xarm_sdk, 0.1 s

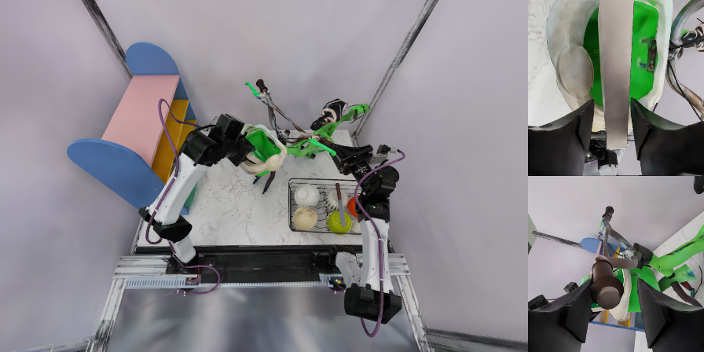R 311 -254 398, 94 33 8, 17 -26 -95, 52. L 323 50 369, 66 -22 -72, 43 -68 60, 42. Camera -137 -7 960, 52 0 -85, -1 -100 0
right.set_servo_cartesian([310.8, -253.6, 397.9, -85.5, -17.8, -71.8])
right.set_gripper_position(533)
left.set_servo_cartesian([323.2, 49.7, 369.3, 140.5, -20.6, 48.7])
left.set_gripper_position(435)

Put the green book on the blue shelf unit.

right.set_servo_cartesian([310.9, -252.3, 403.6, -83.8, -19.8, -72.4])
right.set_gripper_position(532)
left.set_servo_cartesian([329.4, 50.2, 365.2, 140.9, -21.5, 48.3])
left.set_gripper_position(428)
